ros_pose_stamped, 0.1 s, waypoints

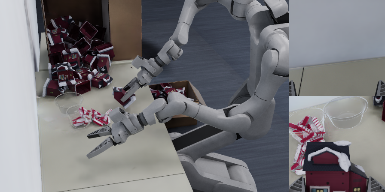R 348 -197 90, 73 11 -68, -1 -99 -17, 91. L 503 241 137, 88 3 -48, 1 -100 -3, 119. Base. Camera 388 1670 1333, -6 -83 -56, -100 8 0
right_pose: {position: {x: 0.3480, y: -0.1970, z: 0.0898}, orientation: {x: -0.915, y: 0.038, z: -0.393, w: 0.077}}
right_gripper: {position: 0.0909}
left_pose: {position: {x: 0.5031, y: 0.2412, z: 0.1369}, orientation: {x: -0.859, y: 0.002, z: -0.512, w: 0.018}}
left_gripper: {position: 0.1190}
base: {forward: 0.0000, left: 0.0000, turn_left: 0.000}

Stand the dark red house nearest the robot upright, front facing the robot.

right_pose: {position: {x: 0.3459, y: -0.1901, z: 0.0911}, orientation: {x: -0.897, y: 0.033, z: -0.432, w: 0.088}}
right_gripper: {position: 0.0848}
left_pose: {position: {x: 0.5032, y: 0.2412, z: 0.1379}, orientation: {x: -0.858, y: 0.002, z: -0.513, w: 0.018}}
base: {forward: -0.0007, left: -0.0004, turn_left: 0.000}
